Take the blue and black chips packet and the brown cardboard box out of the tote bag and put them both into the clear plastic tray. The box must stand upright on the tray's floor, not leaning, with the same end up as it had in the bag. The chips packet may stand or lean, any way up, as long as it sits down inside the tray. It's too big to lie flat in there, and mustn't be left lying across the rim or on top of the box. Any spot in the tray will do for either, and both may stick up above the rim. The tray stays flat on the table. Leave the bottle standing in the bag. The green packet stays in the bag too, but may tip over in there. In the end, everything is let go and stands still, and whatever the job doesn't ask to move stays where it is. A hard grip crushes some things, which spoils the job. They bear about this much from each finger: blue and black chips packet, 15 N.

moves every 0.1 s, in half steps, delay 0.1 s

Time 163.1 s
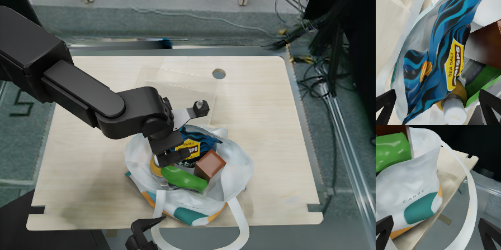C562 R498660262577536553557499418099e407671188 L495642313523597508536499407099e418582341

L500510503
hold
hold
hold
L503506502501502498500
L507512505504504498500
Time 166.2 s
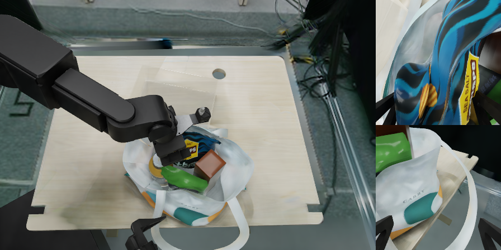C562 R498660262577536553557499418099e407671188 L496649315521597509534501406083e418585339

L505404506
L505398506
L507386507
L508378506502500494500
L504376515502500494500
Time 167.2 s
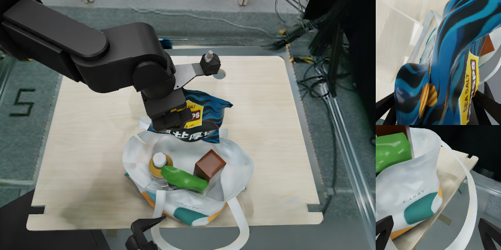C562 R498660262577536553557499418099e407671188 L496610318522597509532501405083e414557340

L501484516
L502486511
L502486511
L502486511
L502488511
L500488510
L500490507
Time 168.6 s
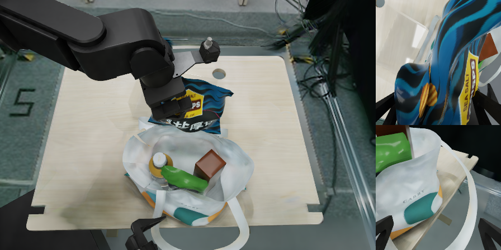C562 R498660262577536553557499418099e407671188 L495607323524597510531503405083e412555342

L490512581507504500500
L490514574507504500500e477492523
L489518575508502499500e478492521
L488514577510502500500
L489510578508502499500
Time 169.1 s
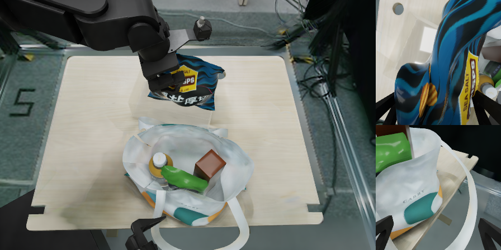C562 R498660262577536553557499418099e407671188 L493611341525596515527508404083e406554348

L490524574508502499500
L489542568507502500500
L489552558505502503500
L489574536
L492582521502500501500
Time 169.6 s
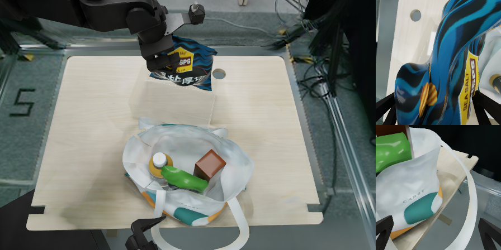C562 R498660262577536553557499418099e407671188 L492616357527594520524514404083e402557353

L491580509
L490582500
L495580494
L494580488
L495574487
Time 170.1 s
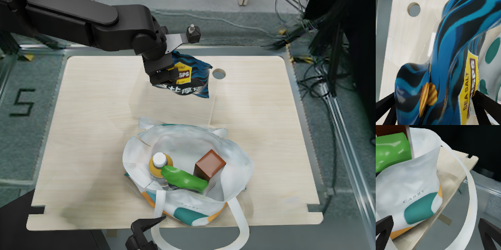C562 R498660262577536553557499418099e407671188 L491632359528594521525514404083e403566355

L498562486
L499550487
L498544489
L500536486
L501532484
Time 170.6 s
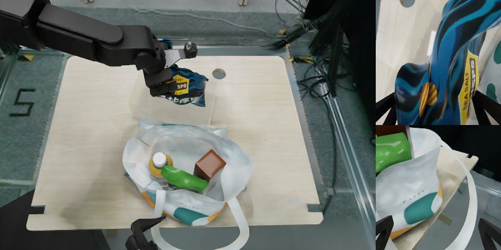C562 R498660262577536553557499418099e407671188 L490644360527594521525514404083e404573356

L503528482e507526497
L502526480e508526496
L502530472
L504524473
L505522472
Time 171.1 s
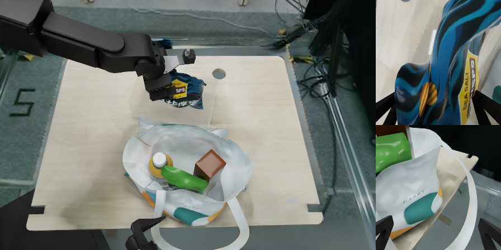C562 R498660262577536553557499418099e407671188 L489648360526594522525516405083e404576356

L505518472
L507512473
L507508473
L508508474
L508508474
L508508474
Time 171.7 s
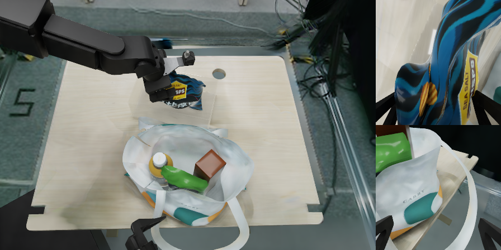C562 R498660262577536553557499418099e407671188 L489650360526594522525515405083e404577356

L505508479
L501506488
L501502496
hold
hold
L500500497500500500517
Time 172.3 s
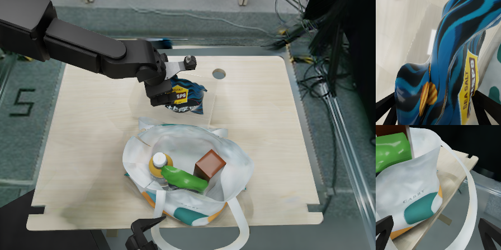C562 R498660262577536553557499418099e407671188 L490651357526594521524515404083e405578355

L500500497500500500517
L500500497500502500510
L500502497
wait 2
L493478493
L486456488
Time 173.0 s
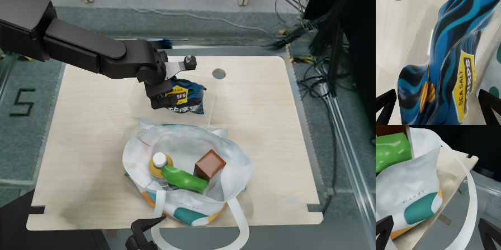C562 R498660262577536553557499418099e407671188 L490651357526594521524515404099e405577355

L480424486
L478400497
L488406486497508493500
L501424464495518489500
L513456446494524488500e488498511
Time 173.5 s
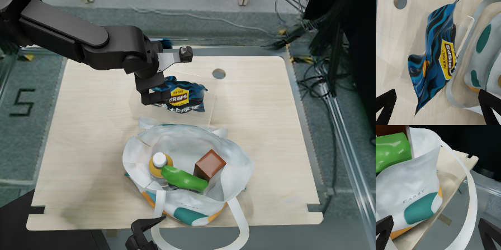C562 R498660262577536553557499418099e407671188 L488634349530594519518514403099e401569357

L523476446492528487500e495516507
L514492473491514491500
L513504470492514494495
L525498454491524491495
L519496469495514494500
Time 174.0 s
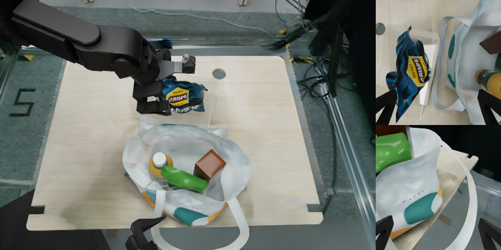C562 R498660262577536553557499418099e407671188 L493629336541591506497508400096e401570358

L525494464493514493500
L533492457492524490500
L524496473495514494500
L526496474495512494500e513520492
L534494462491520489500e515524489
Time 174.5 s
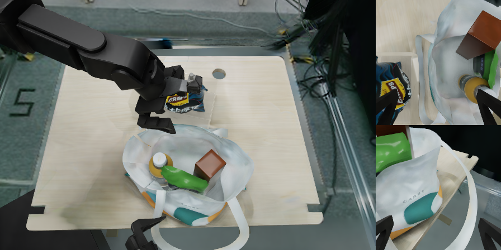C562 R498660262577536553557499418099e407671188 L498627324547588493478505403094e404571355

L527500472493512493500
L525498471495514494495
L530492467492520490495
L528496481495510494500
L524500483496508495500
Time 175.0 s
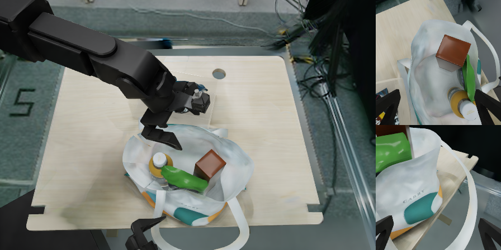C562 R498660262577536553557499418099e407671188 L504625312552583478459501409089e408574352

L525498486495510494500
L524498487496508495500
L520498492498506496500
L516500499497502498500
L515500503497500498500e506512495
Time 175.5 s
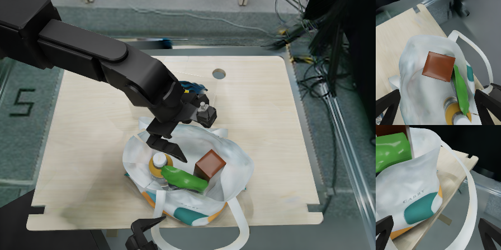C562 R498660262577536553557499418099e407671188 L508624305552579469449501414089e411576349

L513502502498502499500
L513502499497502498500
L514500498498502496500
L512500501498502499500
L510502502498500499500
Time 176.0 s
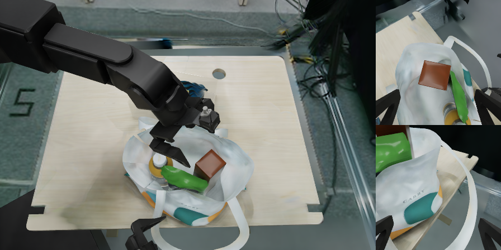C562 R498660262577536553557499418099e407671188 L510624302553577465444501417089e413577347

L511500508
L506502512
L506502512
L506502512
L505502511
L505502511
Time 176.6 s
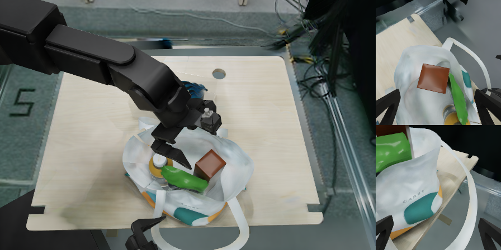C562 R498660262577536553557499418099e407671188 L511624301553577464444501417089e413577346

L503502510
L503502507
L502500504
hold
hold
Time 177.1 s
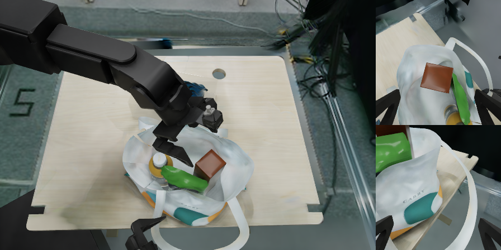C562 R498660262577536553557499418099e407671188 L511624302553577465445500417089e414578346

hold
L509522494
L518546488
L523568482
L523576484499502504500
L516550499
L511542508503496502493
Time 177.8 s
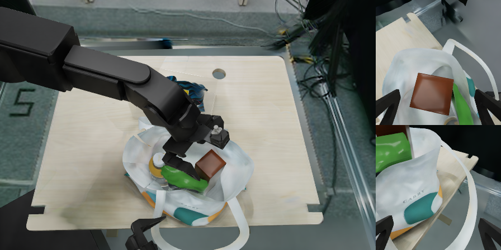C562 R498660262577536553557499418099e407671188 L516635298553576462443499418089e418583340

L509542509503498500493
L506552499502498501494
L503558495
L501534498500500503492
L502512504502500501485e501512496
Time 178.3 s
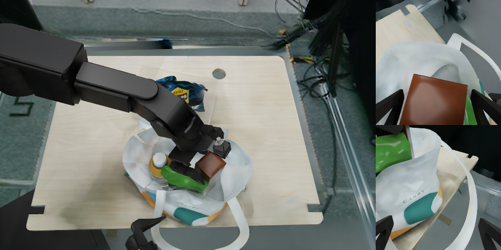C562 R498660262577536553557499418099e407671188 L518645298553576464444500417078e421588336

L501500506502500501485e499506502
L500498497497498500485
L501498498500500500485
L498498496500502500485
L500498497500500500485
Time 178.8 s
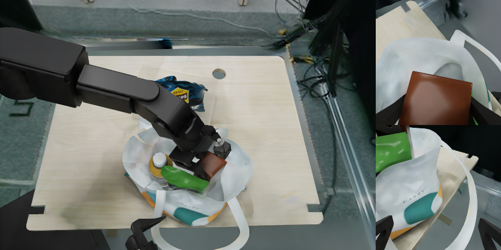C562 R498660262577536553557499418099e407671188 L518646299553577465444501417054e421589335

L500498497500500500485
L500498497500500500492
L500498500500500500492
L500486500500500500492
L498472499
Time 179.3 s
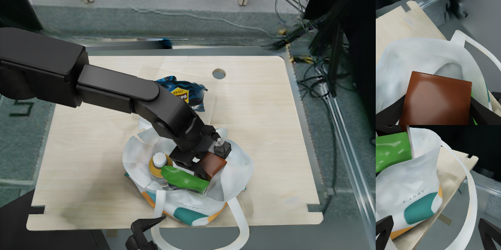C562 R498660262577536553557499418099e407671188 L518646299553577465444501417053e421589336

L497446500
L499414504
L502382521499500494490
L499370533499496494490
L496372541502494494490
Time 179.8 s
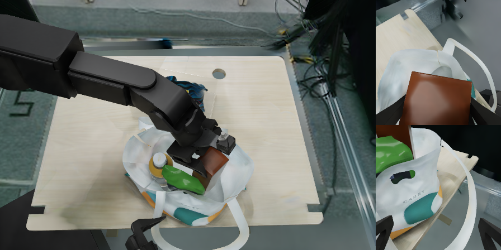C562 R498660262577536553557499418099e407671188 L517632297551578464444498417053e420583338

L489374536501496496490e473456535
L482382546501496496490e467464540
L477388557497494493490
L470418577501490496490
L468440580501488496490
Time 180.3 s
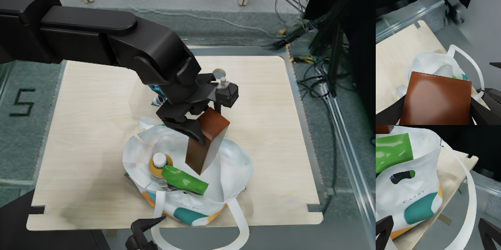C562 R498660262577536553557499418099e407671188 L513606306553578466447499415052e414573345

L464460572500490497490
L476472544
L477468547501494496490
L470464557500494497490
L462460578500490497490
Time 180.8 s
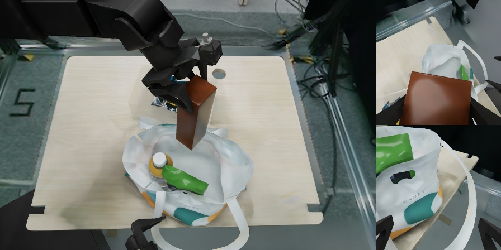C562 R498660262577536553557499418099e407671188 L507601318554578469452498412052e406570354

L477468564501490496490e463502532
L474474555501492496490e464508531
L468480553500494497490
L458488573498492499490
L471492565498490499490
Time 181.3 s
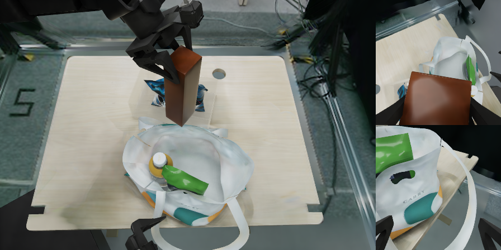C562 R498660262577536553557499418099e407671188 L500595331557577472457499410052e398570361

L471492558500490497490
L465492556501492498490
L458492571498492499490
L471492563498492499490
L472494561498490499490
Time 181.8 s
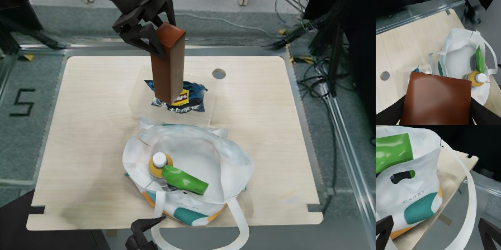C562 R498660262577536553557499418099e407671188 L493594344558577475463498407052e389570367

L467496565500490500490
L458494585498488499490
L467496565498490499490
L471496558498490499490
L471496555498492499490
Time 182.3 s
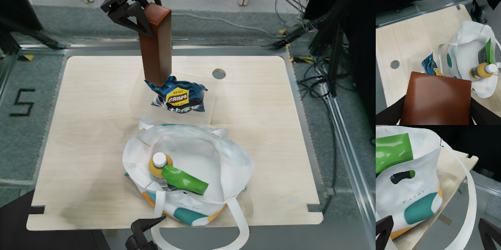C562 R498660262577536553557499418099e407671188 L487594356559578478468498405052e381571371

L467494567498488499490
L469496569498488499490
L477496550498492499490
L481496541498492499490
L481496541498492499490
